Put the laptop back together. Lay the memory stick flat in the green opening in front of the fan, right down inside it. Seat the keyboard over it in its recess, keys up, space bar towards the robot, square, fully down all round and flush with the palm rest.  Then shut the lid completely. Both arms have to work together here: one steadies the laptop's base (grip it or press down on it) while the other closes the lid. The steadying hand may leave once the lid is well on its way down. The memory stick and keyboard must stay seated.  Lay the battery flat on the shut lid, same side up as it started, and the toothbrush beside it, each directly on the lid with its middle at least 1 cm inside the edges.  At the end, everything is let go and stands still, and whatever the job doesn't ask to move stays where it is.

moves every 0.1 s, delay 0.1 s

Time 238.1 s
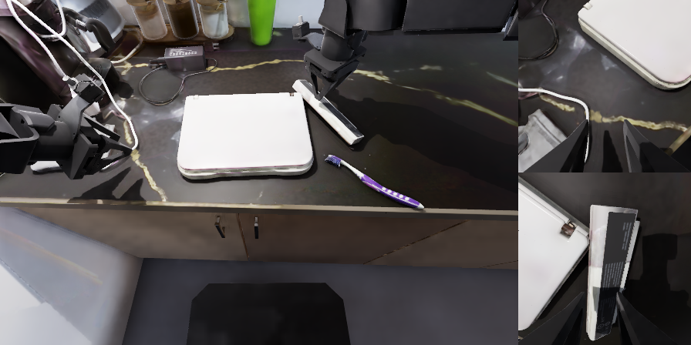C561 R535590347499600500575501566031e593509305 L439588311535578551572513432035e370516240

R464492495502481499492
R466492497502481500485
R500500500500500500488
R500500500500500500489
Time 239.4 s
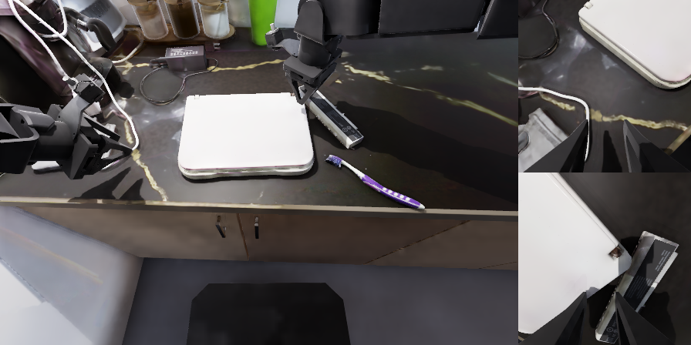C561 R528590345500600501566499575035e588509307 L439588311535578551572513432035e370516240

R514503499499511500517
R517503499499512501508
R511503497499507501500
R508504496499505501500
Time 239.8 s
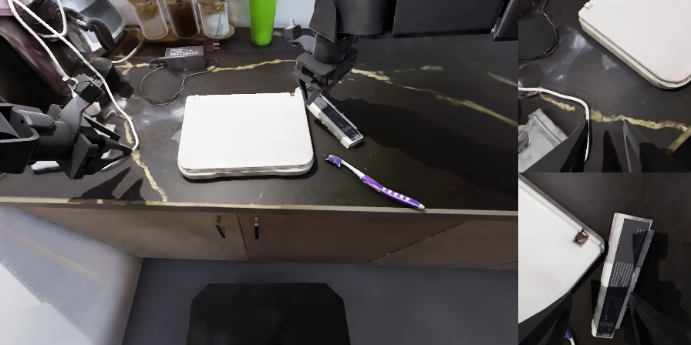C561 R534591347501600502576498565058e592509305 L439588311535578551572513432035e370516240

R506504495499505501500
R507504495498505501500e504498498
R507504496498505501500e504498498
R509502499500505499500
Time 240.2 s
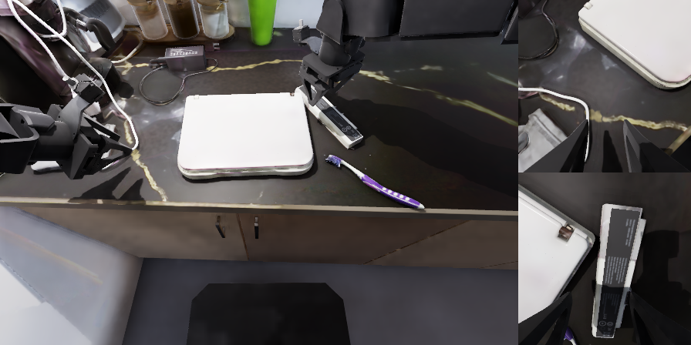C561 R536592346500600501581500559058e594509305 L439588311535578551572513432035e370516240

R508500500500505500500
R508500499499505501500
R505499498499503501500
R502499499
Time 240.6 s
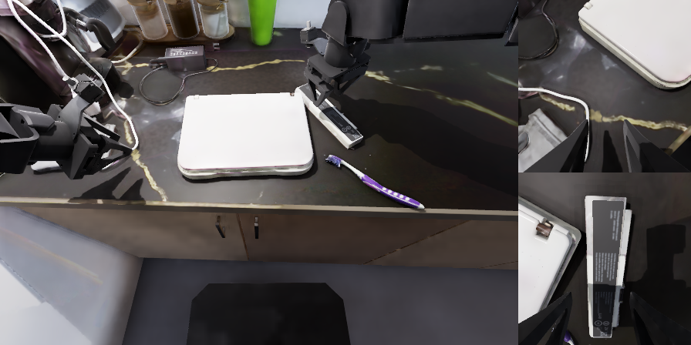C561 R539593347501600501584499554058e595509304 L439588311535578551572513432035e370516240

hold
R500499498
R500499499
R500499498
R500499499
hold
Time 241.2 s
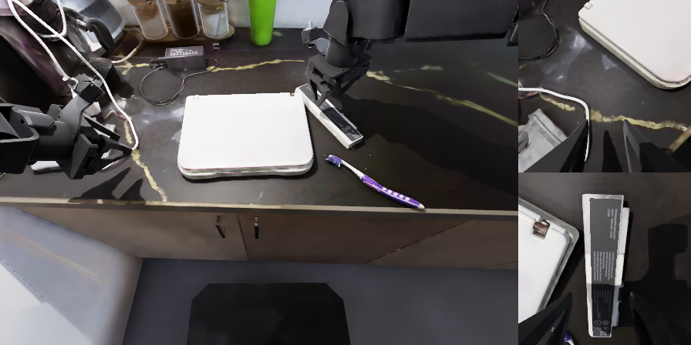C561 R540593347500600501585499553058e595509304 L439588311535578551572513432035e370516240

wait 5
R501507500500501500500
R501514500
R502517499
R502518499499501499500
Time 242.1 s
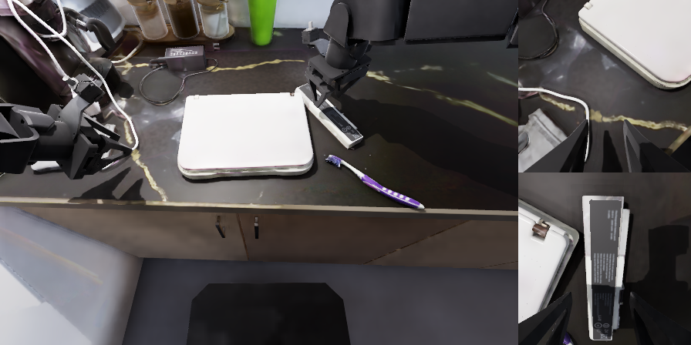C561 R539594347499600501585500553058e595510304 L439588311535578551572513432035e370516240

R503515501
R503513503500502499500
R503513502
R502513502
